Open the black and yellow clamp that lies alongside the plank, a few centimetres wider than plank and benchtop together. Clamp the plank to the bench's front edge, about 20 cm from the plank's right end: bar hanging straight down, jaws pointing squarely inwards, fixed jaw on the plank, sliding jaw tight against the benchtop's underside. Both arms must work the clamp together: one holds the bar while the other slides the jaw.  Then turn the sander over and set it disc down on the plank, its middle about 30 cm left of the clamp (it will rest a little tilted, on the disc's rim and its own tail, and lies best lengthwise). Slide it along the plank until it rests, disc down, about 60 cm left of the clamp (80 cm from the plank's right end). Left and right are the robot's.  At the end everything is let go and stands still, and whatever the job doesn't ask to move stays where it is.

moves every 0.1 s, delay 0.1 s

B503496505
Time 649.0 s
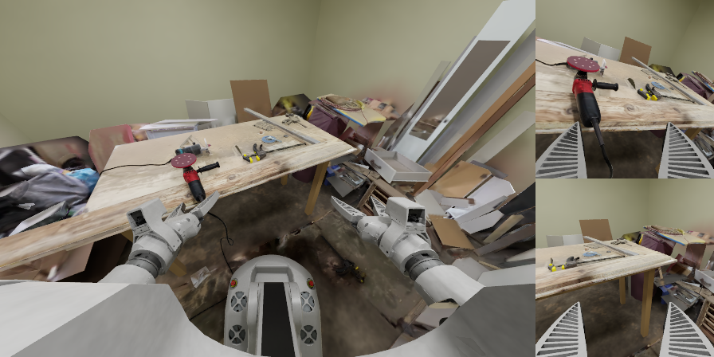C542 R568601333499531595600503500119e549560170 L442604336500537593595472511119e457560168 E500542

B506492509
B509488512
B512485513
B514484514
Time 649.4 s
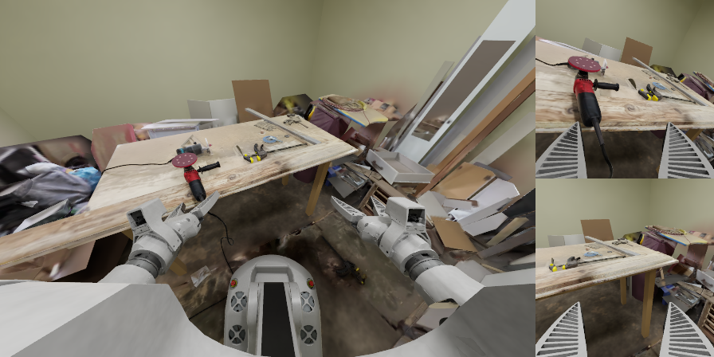C542 R568601334498531595600503501119e550560170 L442604336499537593595472512119e458560169 E500542

B514483514
B515483514
B514483514
B514483514
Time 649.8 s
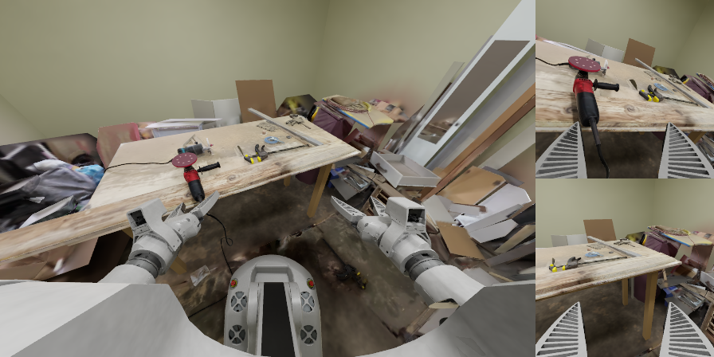C543 R565598331499531595600503501119e547557168 L439600334499537593595472512119e455557166 E500542

B514483514
B515482514
B515482514
B515482514
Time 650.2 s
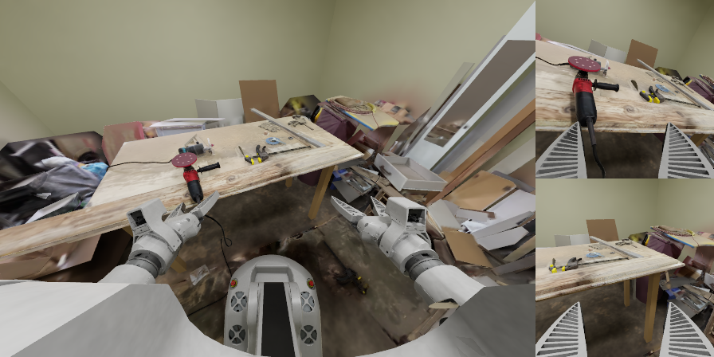C542 R573600340497531595600503502119e556559176 L446603340498537593595472513119e464559173 E500542

B515482514
B514483514
B514483514
B514483514
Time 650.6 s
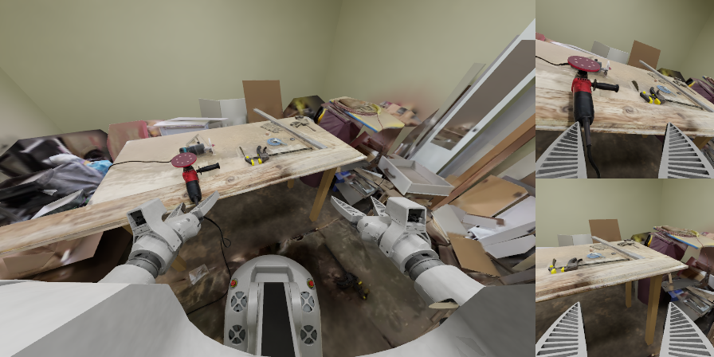C542 R570598337498531595600503501119e552557174 L443601339499537593595472512119e459558172 E500542

B514483514
B514482514
B515482514
B515482514
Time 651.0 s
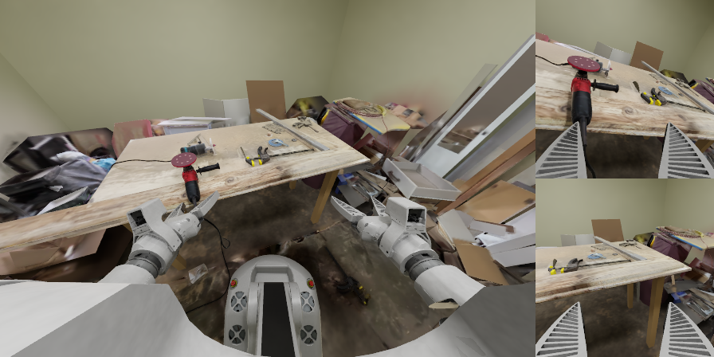C542 R570597334499531595600503500119e552556171 L444600337499537593595472512119e459556170 E500542

B515482514
B514482514
B514483514
B514483514
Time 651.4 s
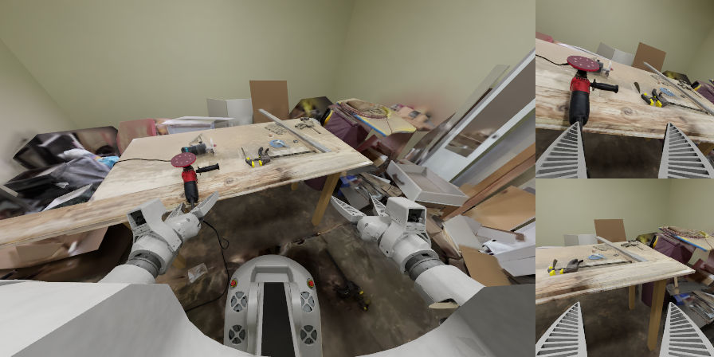C542 R571596336499531595600503500119e552555172 L445599338500537593595472511119e459555171 E500542

B514483514
B514483514
B514482514
B514482514
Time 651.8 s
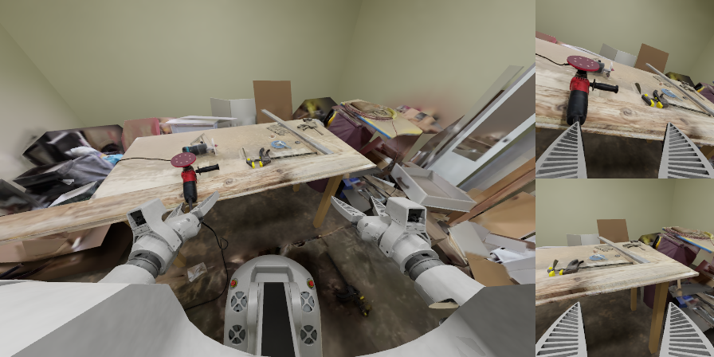C542 R569597338497531595600503502119e553556174 L443600338498537593595472513119e461557171 E500542

B514482514
B515482514
B515482513
B515482514
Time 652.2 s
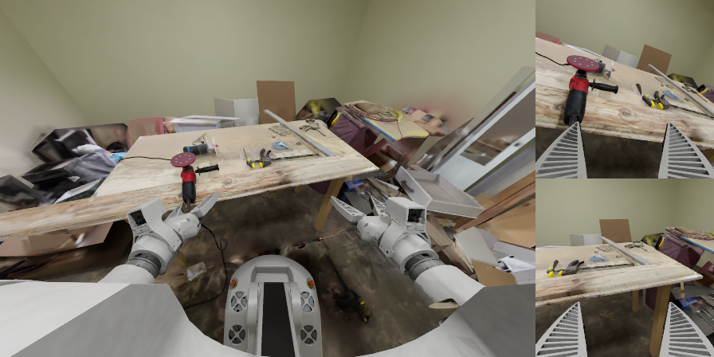C542 R569598335499531595600503500119e550557172 L443601338500537593595472511119e458558171 E500542

B514482514
B514482514
B514483514
B514483514
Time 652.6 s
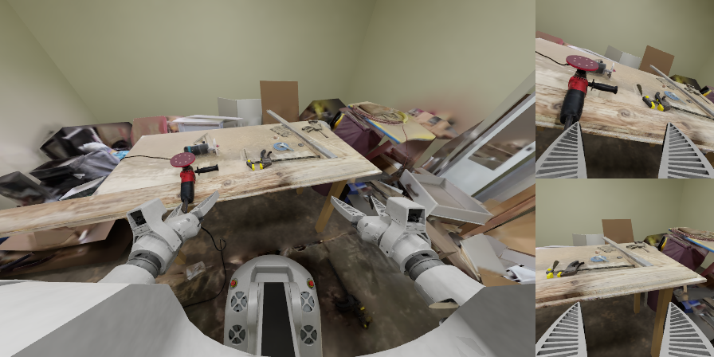C542 R572599336499531595600503500119e553558173 L446602339500537593595472511119e460558172 E500542

B514483514
B514482514
B514482514
B514482514
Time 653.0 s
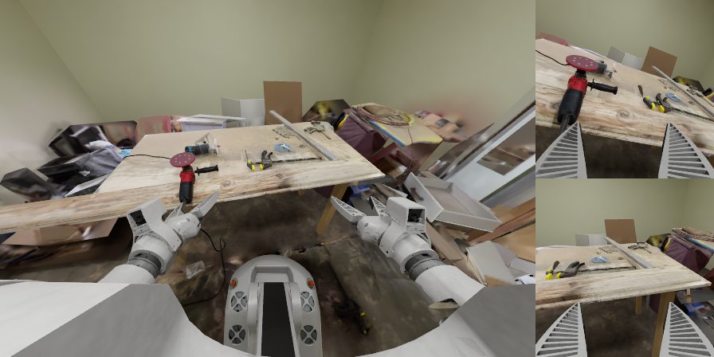C542 R571599335498531595600503501119e553558172 L445602337499537593595472512119e461559170 E500542

B514482514
B514482514
B514482514
B514482514
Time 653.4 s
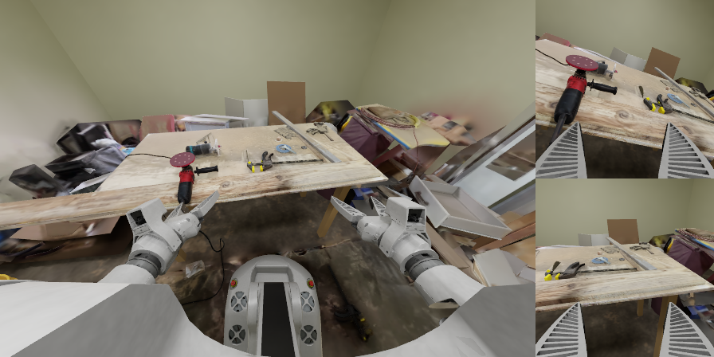C542 R569597335499531595600503500119e550556172 L443600338500537593595472511119e458557171 E500542

B514482514
B514482514
B514482514
B514482514
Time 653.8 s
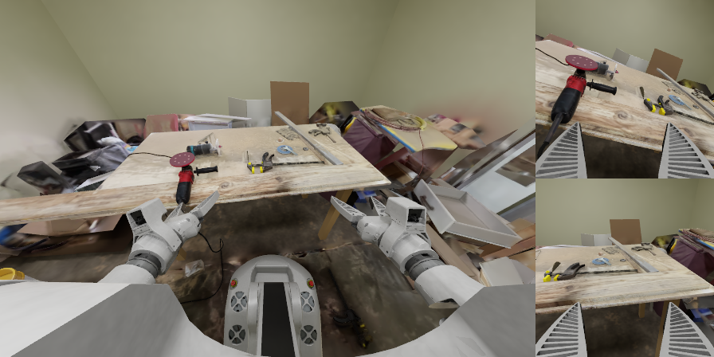C542 R571598338497531595600503502119e555557175 L444601338498537593595472513119e463557172 E500542

B514482514
B514482514
B514483514
B514483514
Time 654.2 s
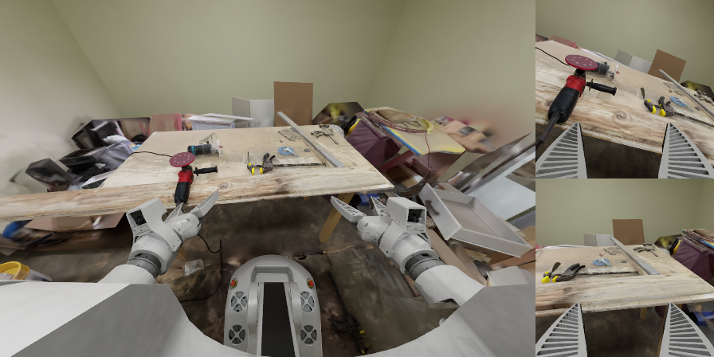C542 R572599333500531595600503499119e551558170 L446602337500537593595472511119e459558170 E500542

B514482514
B514482514
B514482513
B514482514
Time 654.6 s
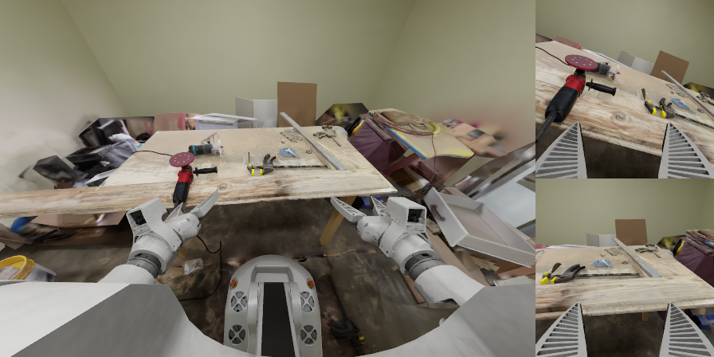C542 R574593337498531595600503501119e557552173 L448596338498537593595472513119e465553171 E500542

B514482514
B514482514
B514482514
B514482514
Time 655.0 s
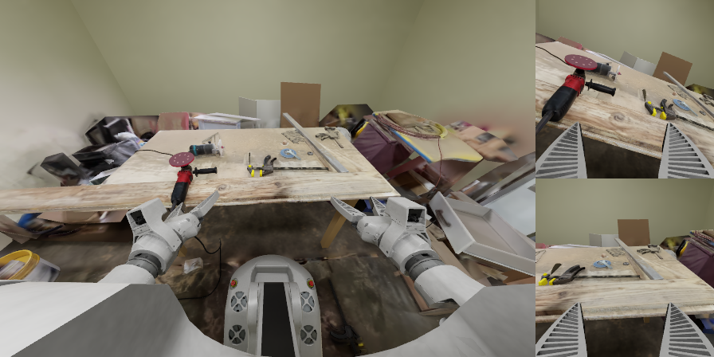C542 R572598332499531595600503500119e553557168 L446601335500537593595472511119e460558168 E500542

B513482514
B513482514
B513482514
B514482514
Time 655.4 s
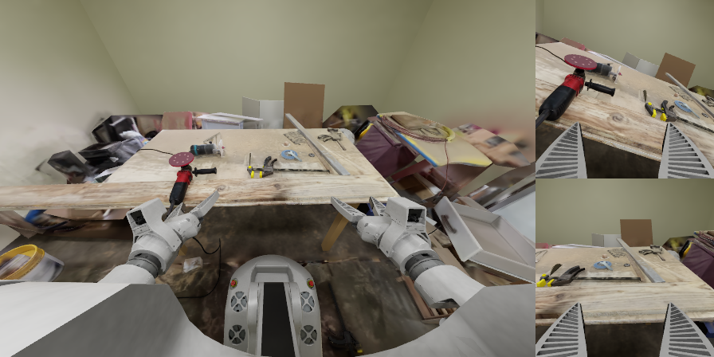C543 R570598334499531595600503500119e551557171 L444601337500537593595472511119e458558170 E500542

B514482514
B514482514
B514482514
B514482514
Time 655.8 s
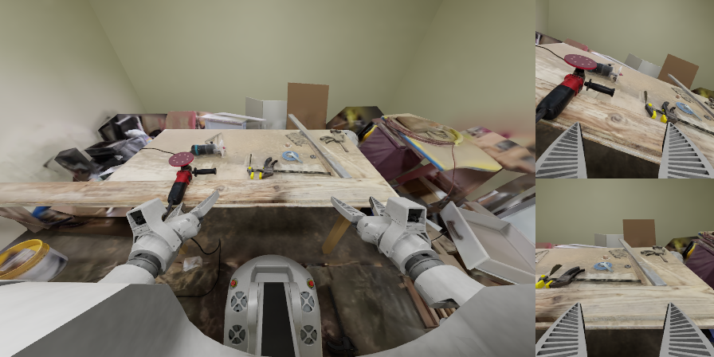C542 R567598336498531595600503501119e549557173 L441601338499537593595472512119e457557171 E500542

B513482514
B513482513
B513482514
B513482514
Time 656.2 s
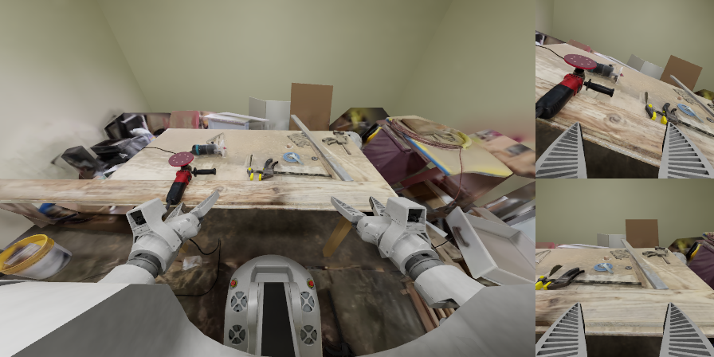C542 R571599336498531595600503501119e554558173 L445601338498537593595472513119e462558171 E500542

B514482514
B514482514
B511486510
B507490506
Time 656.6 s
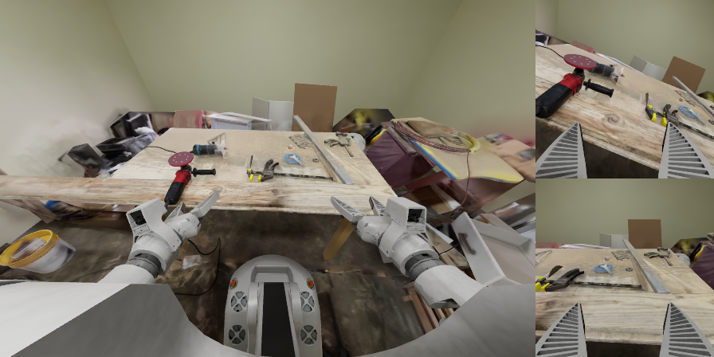C542 R569599333499531595600503500119e549559170 L443602337500537593595472511119e456559169 E500542

B504493503
B502496501
hold
hold
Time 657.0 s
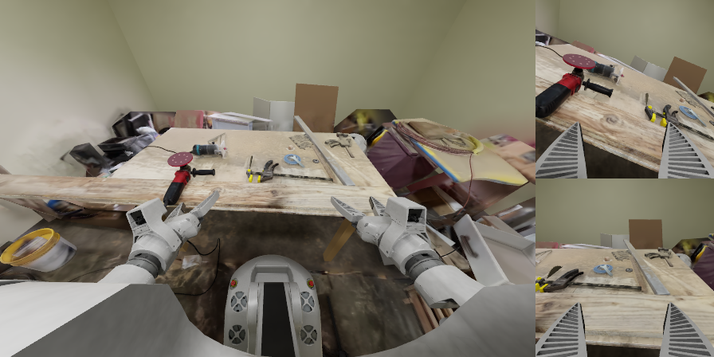C542 R567599338498531595600503501119e549558175 L441602340499537593595472512119e455562175 E500542

hold
L512504515499502502500
L524509529498503504500
L537512546497505506491e466566549
L543513555497507507491e467574569
L548511560498509508490
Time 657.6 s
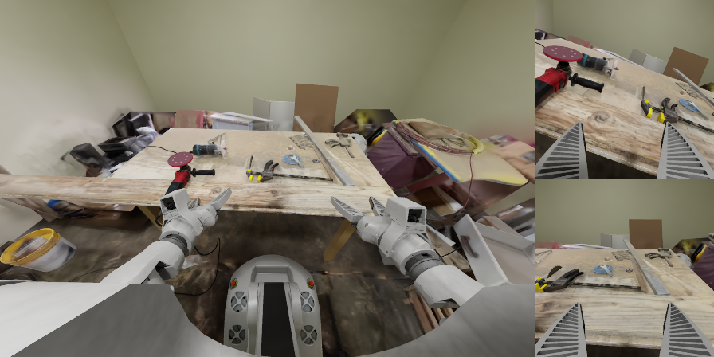C542 R567599338498531595600503501119e549558175 L454609355502542591597479508109e450579191 E500542

L545510561498507509494
L544510561497506509491
L543510561497506508494
L543510561497507508491
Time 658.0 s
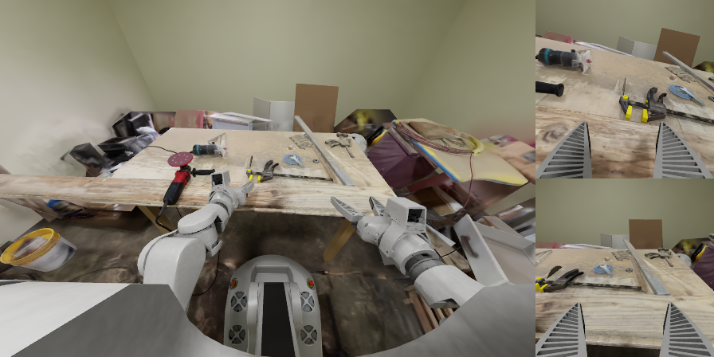C542 R567599338498531595600503501119e549558175 L474617377506548588600490499098e448598224 E500542

L543511561497507508494
L542511561497506508491
L543511561497506508494
L535507549498505506494
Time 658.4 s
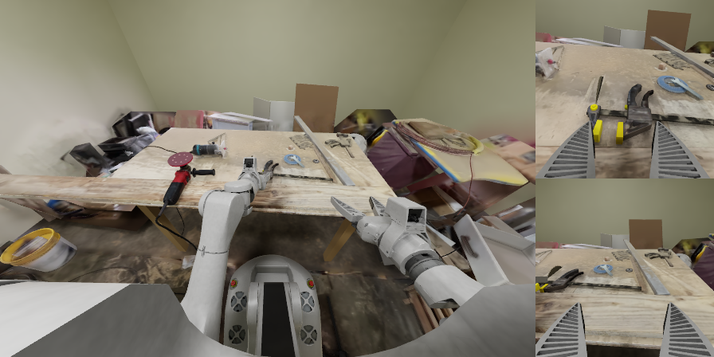C542 R567599338498531595600503501119e549558175 L492624400509554584599501489085e452601252 E500542

L525503538499503504500
L511499521e499494526
L503496508e495497512
L499498502
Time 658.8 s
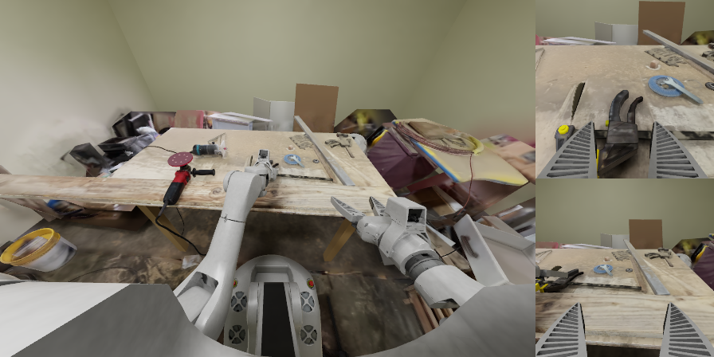C542 R567599338498531595600503501119e549558175 L498625409509555583599504487082e454599267 E500542

hold
L501499501
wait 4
L501504505499500501500
L502509510497500501500
L502512516496500500500
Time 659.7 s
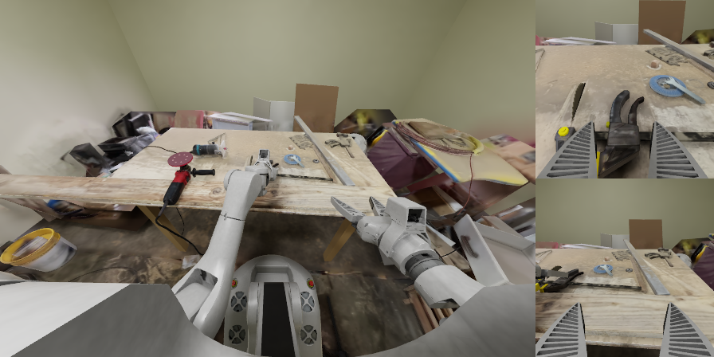C542 R567599338498531595600503501119e549558175 L498627411508557582599505486082e453598270 E500542

L502514518495500500500
L503515518496501500500
L504515518496501500500e495490524
L502514513498500500494e492493516
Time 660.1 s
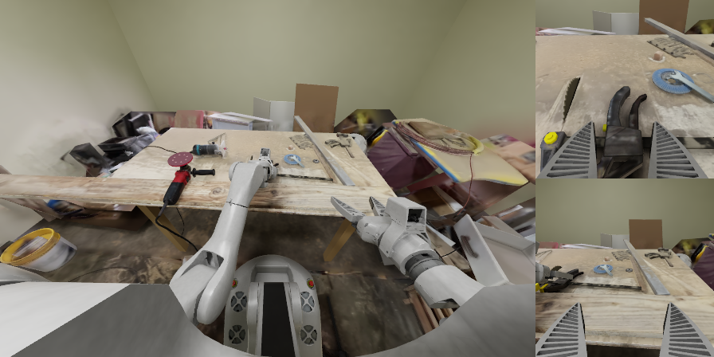C542 R567599338498531595600503501119e549558175 L500635417510562578599503485082e454595276 E500542

L497510509500499501494
L498508504
L500505502
hold
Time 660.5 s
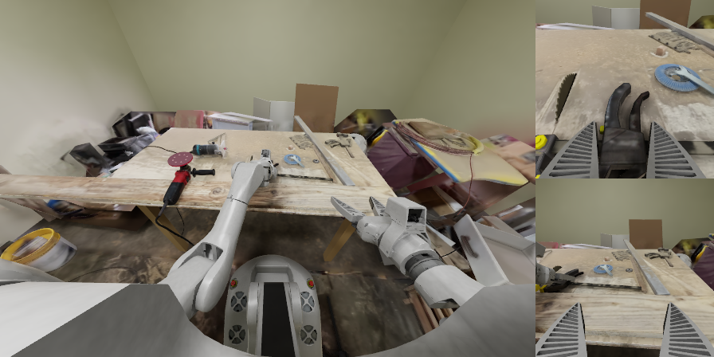C542 R567599338498531595600503501119e549558175 L499638419508562578599504486076e452594279 E500542

hold
L500499500500500500460
L500499500500500500460
L500499500500500500460
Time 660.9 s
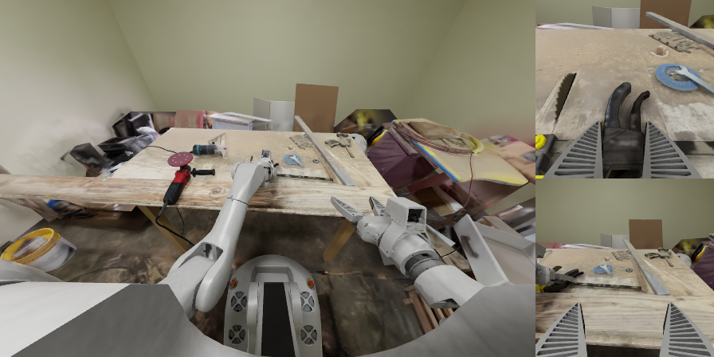C542 R567599338498531595600503501119e549558175 L499638419508562578599504486062e452594280 E500542

L500500500500500500460
L500500500500500500460
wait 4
R497489491501494499492 L500486496
R495478482501487498492 L499473491
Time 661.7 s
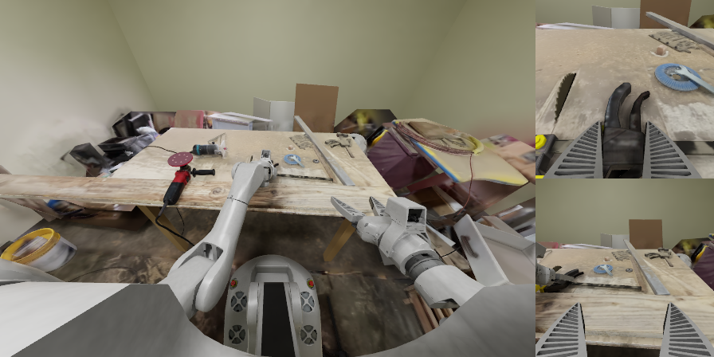C542 R567596336493530595600502507113e551555173 L499635418508563577599505486062e453594278 E500542

R492470473501481497484 L503460481503501501490
R489467468501479496488 L508456471504503501490
R490475469501480496482e527472487 L518464456507506503490
R491484472501482497488e529478490 L523472446510508505490
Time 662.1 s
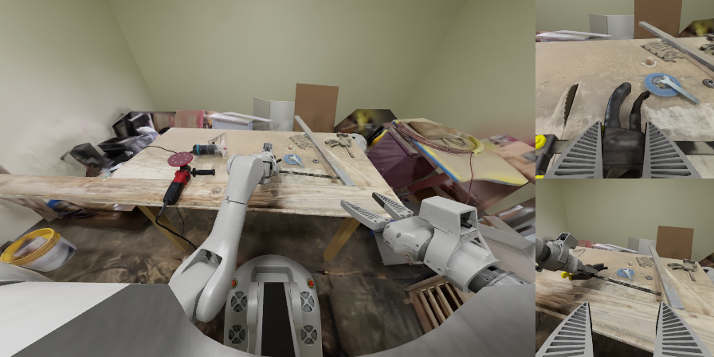C542 R564585325471529591595497532091e558548169 L504620407511558581598508481062e452596273 E500542

R491491474501482497483 L526483439511509505490e471514455
R492492475501483497490 L522486439512508505490e466511457
R493493478501485497486 L525487441513511506490
R494493480501486497491 L523487444515512507490
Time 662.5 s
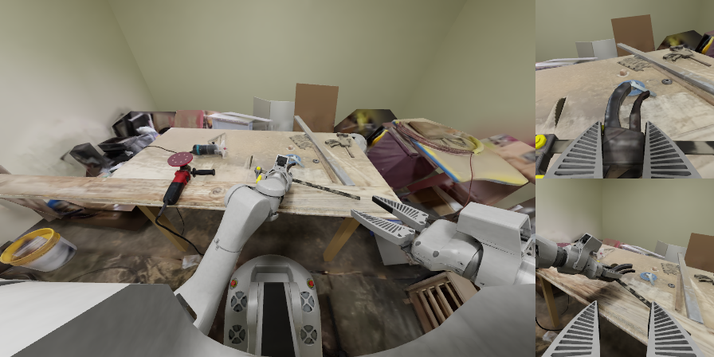C542 R560582314451530582584492553069e567544167 L519613383520545587593519468062e441600258 E500542

R495495484501489498490 L517490454517512508490
R496497488501492499495e508506502 L514493461517513508490
R497497492501494499495e505507503 L510494468518514509490
R498496495501495499500 L511494471518515508490
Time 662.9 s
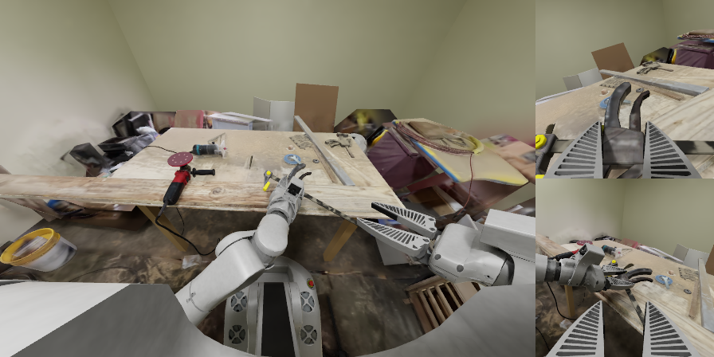C542 R559581309442531575577490563058e572544168 L527609366534527590582538458062e422596252 E500542

R498497495501496500500 L511495474518514508490
R498498495501496500500 L510496476518514509490
R499498496501497500500 L510497477518515509490
R499499497501497499500 L509496479518515508490
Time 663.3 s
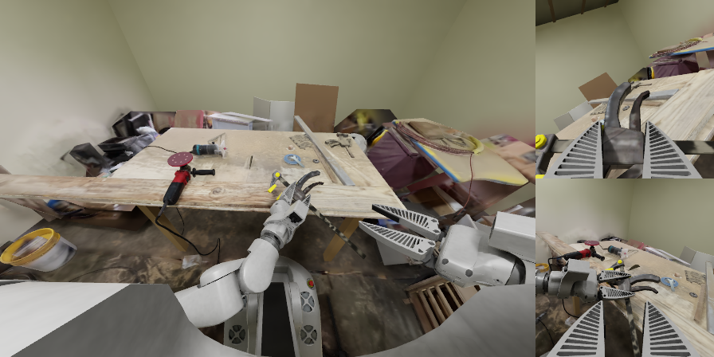C542 R558581306438531572573489567057e574545168 L534607354551510586567557453062e407588254 E500542

R499499498 L509497480518514508490e480482508
R499499498500498500500 L509497480519514508490e484484508
R499499497500498500495 L511498478518515508490
R499499497501498500495 L511498478517515508490
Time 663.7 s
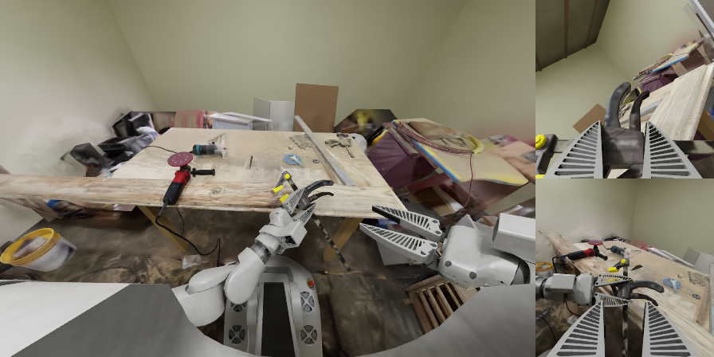C542 R558581305437531571572489569055e576545169 L539606345567497574550576457062e400581259 E500542

R499499497501497499500 L510496479518515507490
R498500498 L510497479518515507490
R498499498500498500500 L510497480518515508490
R499500497501498500500 L511496480518515508490
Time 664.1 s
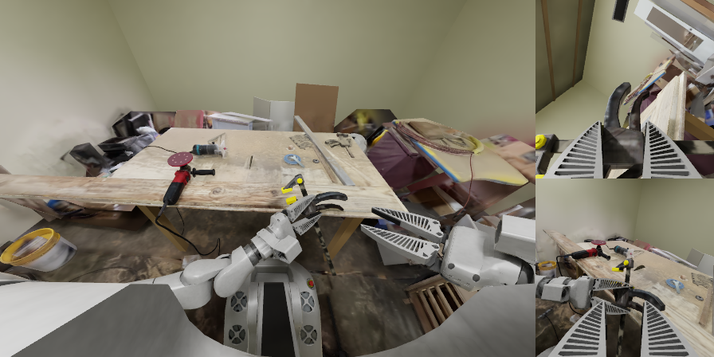C542 R558581304435531569570489571052e577545169 L545605335582490556532589469062e397576265 E500542

R499499497501497499500 L510496480518514507490
R499500497e508495500 L510497479518514507490
R499500497500498499495e508494500 L511497479518515507490
R499500497500498500495 L511496479517515507490
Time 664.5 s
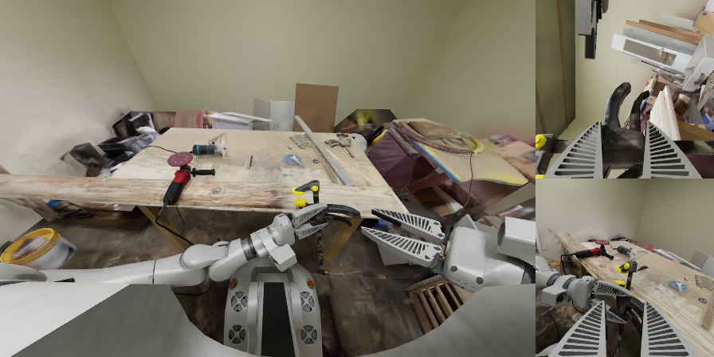C542 R557581303433531567567487573049e578545169 L551605323594488531515598490062e396572272 E500542

R499500497 L510496480517515507490
R499500497500498500500 L510496479518515507490
R498499497500497500500e508497501 L511496480518515507490e503493515
R498499497501497500500 L512496479517515507490e504494515
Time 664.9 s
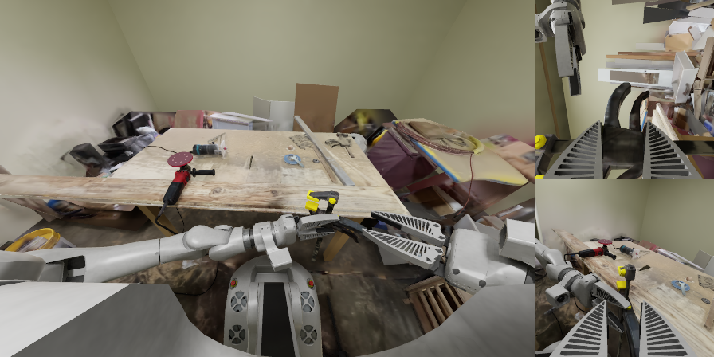C542 R557581302431531565565487575047e580544169 L556605313600495508504599513062e396569279 E500542

R499500497 L509496483513511506490
R499500498 L507495488510508504490
R498500498 L504493494506505501490
Re504496500 L501495498502502499490
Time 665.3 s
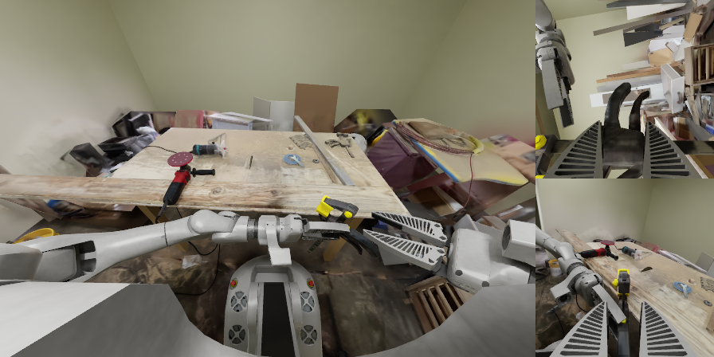C542 R557581301431531565564487575047e581543169 L558605309600500498500597524062e397567282 E500542

Re505496500 L500497499
L500498499
L500497499
L500497499
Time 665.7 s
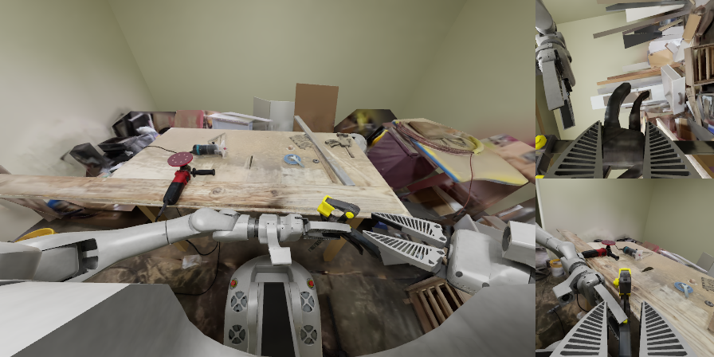C542 R557581301430531565564487576047e581543169 L558605309600500498501597524062e397567282 E500542

L500498499
hold
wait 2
R495503506500499500493
R490506512500499500493
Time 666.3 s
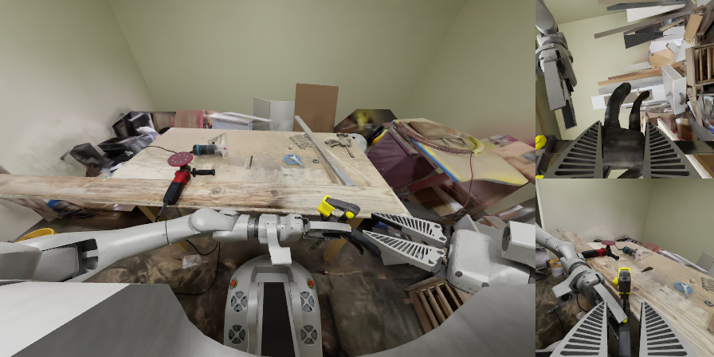C542 R556581302430531565564487576044e582543170 L558604309600499498501597524062e397567282 E500542

R483510517500500499489
R479511520500500499492
R482507517500499500491
R486505513500499500495
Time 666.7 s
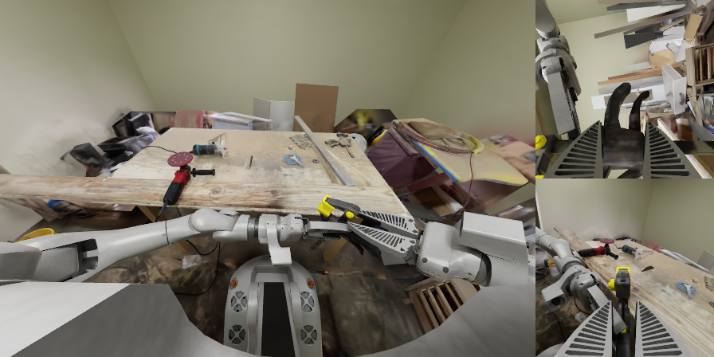C542 R550586309430531564564487576030e585547172 L558604309600499498501597524062e397567282 E500542

R491503508
R494501504
R497501502
hold
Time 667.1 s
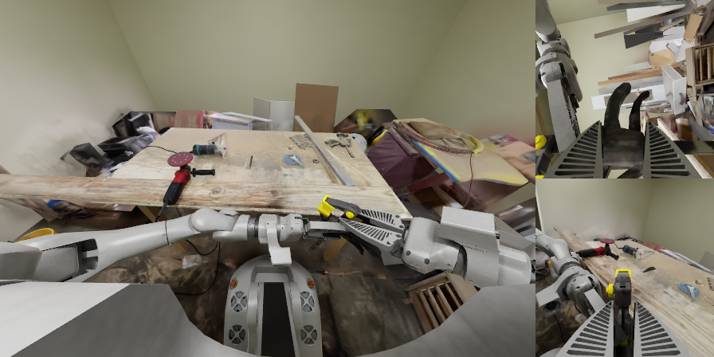C542 R547587311430531564564487576027e587549173 L558604309600499498501597524062e397567282 E500542

R500500501501500500472
R500500501501500500472
R501499501500500499491
R501499500500500499495
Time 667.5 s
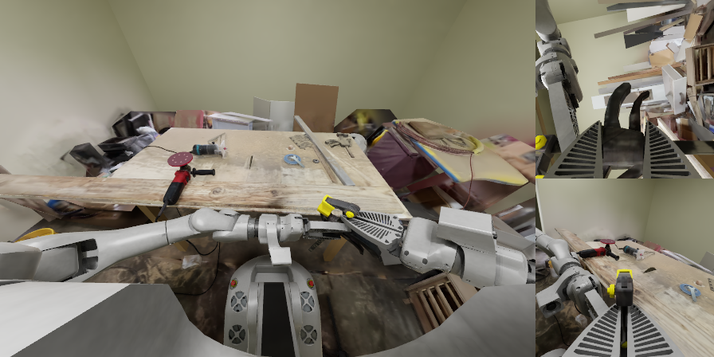C542 R547587311430531564564487576005e587549174 L558604309600499498501597524062e397567282 E500542

R501500500500500500495
R501500501500500500495
hold
hold
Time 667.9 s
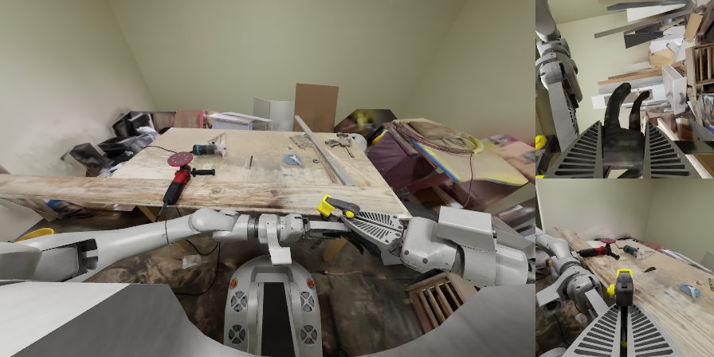C542 R547587311430532564563487576005e587549174 L558604309600499498501597524062e397567282 E500542

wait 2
R500496500501500501495 L499506501500500502490
R498492500 L499512501
R498493501 L499520503
R498494501 L498529505501500503490
R499494501 L497538507501499505490
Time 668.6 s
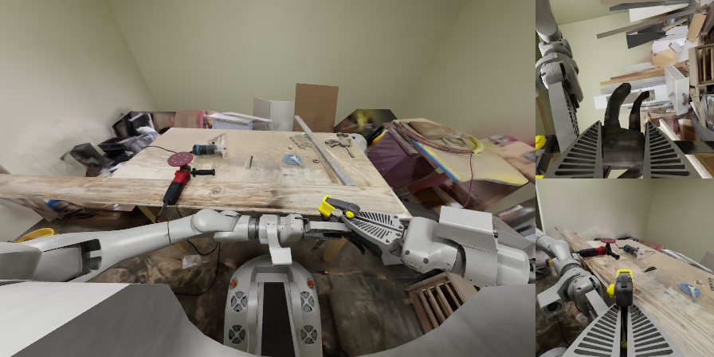C542 R547587311430532564564487576005e587549174 L558606309600498497503597524062e399569283 E500542

R498494501 L497540508500499504490
R498493501 L497538507500499504490
R498493501 L497534506500499504490
R498493501 L497525505500499504490
